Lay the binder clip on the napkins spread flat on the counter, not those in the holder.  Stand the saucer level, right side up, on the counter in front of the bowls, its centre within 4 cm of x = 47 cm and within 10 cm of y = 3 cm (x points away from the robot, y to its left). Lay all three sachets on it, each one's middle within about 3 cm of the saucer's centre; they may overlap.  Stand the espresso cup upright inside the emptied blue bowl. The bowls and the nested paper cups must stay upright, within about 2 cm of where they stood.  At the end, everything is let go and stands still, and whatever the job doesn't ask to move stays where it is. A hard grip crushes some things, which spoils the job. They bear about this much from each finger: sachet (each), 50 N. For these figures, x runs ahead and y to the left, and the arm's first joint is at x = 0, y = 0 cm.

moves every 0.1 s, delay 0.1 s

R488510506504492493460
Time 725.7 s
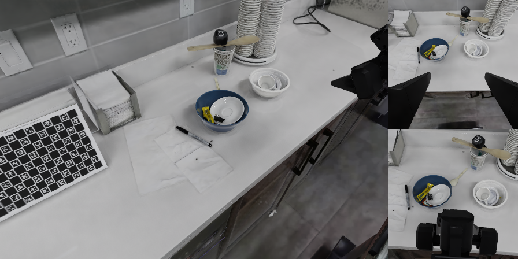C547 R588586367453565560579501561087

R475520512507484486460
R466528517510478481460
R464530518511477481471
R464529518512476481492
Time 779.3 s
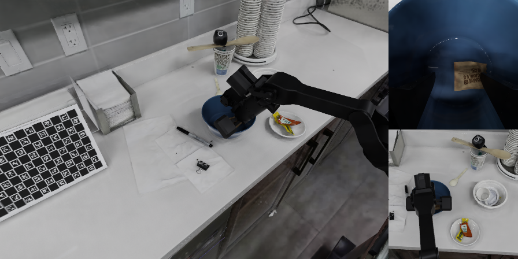C547 R531650389468587537574499567072

R501502500
R500502500499500499467
R501502500499500499467
R501502500500500499482
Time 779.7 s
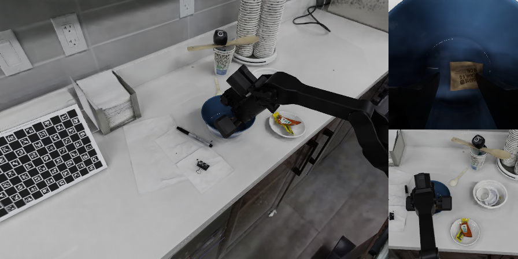C547 R531650389468588536574499567046

R500502500
hold
hold
hold
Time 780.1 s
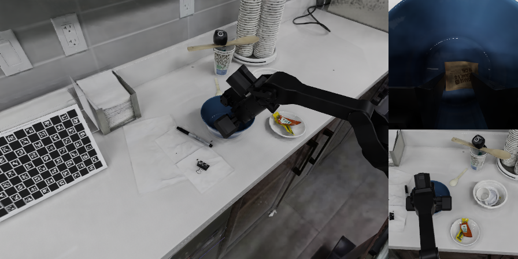C547 R531650389468588536574499567039

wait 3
R500502499
R501498500
R500497499
R499497501500500501500
R497497502501500502500
R497496503
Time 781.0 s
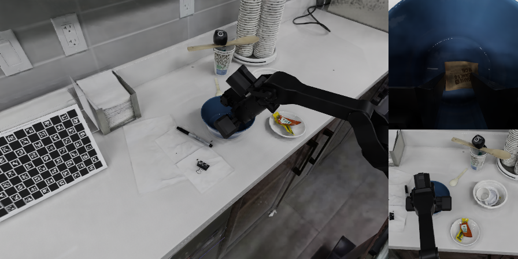C547 R531650389468588536574499567039

R497496504502500501500
R498497503502500501500
R498497502
R500497502
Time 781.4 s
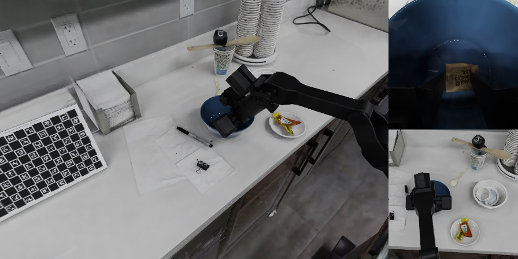C547 R530650390467587537574500567039

R500497501
R500498501
R500498501
R500498501
hold
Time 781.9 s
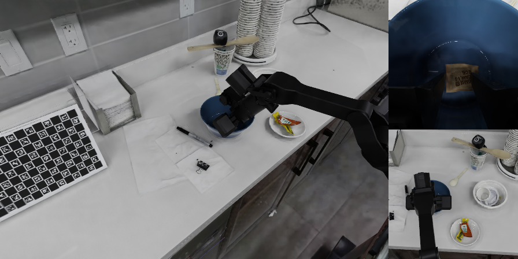C547 R530650390467587537574499567039

hold
hold
R499494502501500501532
R498489502503500502532
R498492502502500502519
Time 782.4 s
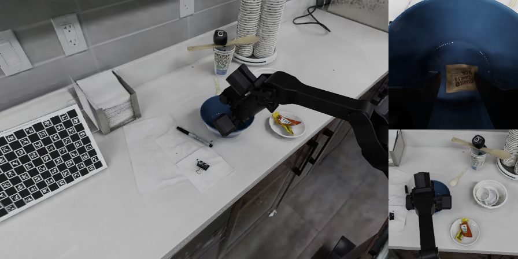C547 R530649390466586538574499567063

R499497500
hold
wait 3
R500503502
R501506504
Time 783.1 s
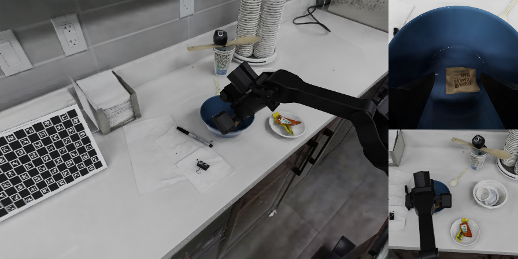C547 R529647391465585540574499567072

R501506506
R501506505
R500504504
R501503501
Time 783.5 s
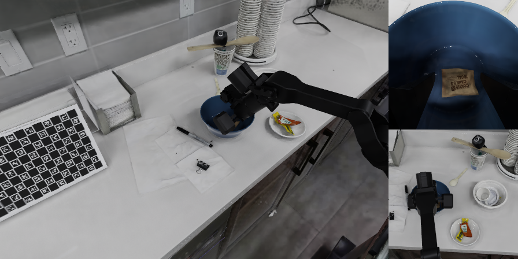C547 R530649393465585540574499567072

R502503499499500499500
R503503498
R502502497498500499500
R503503498
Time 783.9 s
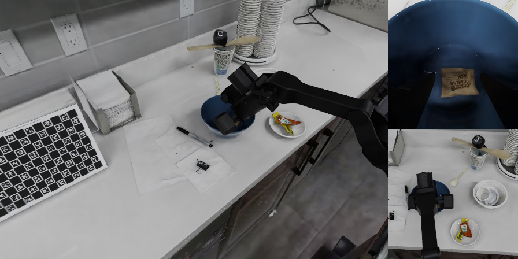C547 R530650393466585539574499567072

R503503498499500498500
R503504497
R503503497498500498500
R503504497498500498500
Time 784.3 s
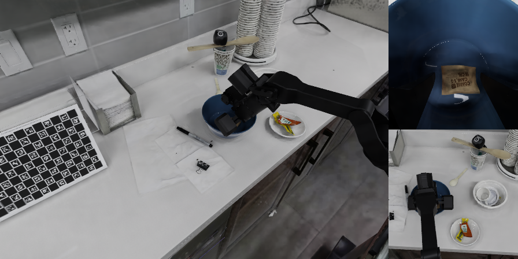C547 R531650391467587538574499567072

R502503498
R502503498499500499500
R503503498498500499500
R503504497498500498500
